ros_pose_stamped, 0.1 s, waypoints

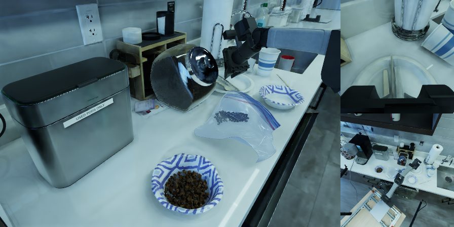R 635 -39 40, 73 -13 -67, -18 -98 0, 28. Camera 13 565 395, 74 -39 -54, -46 -89 0
pose: {position: {x: 0.6354, y: -0.0394, z: 0.0399}, orientation: {x: 0.910, y: -0.081, z: 0.405, w: 0.037}}
gripper: {position: 0.0280}

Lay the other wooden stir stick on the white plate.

pose: {position: {x: 0.6308, y: -0.0536, z: 0.0796}, orientation: {x: 0.898, y: -0.086, z: 0.430, w: 0.040}}
gripper: {position: 0.0279}
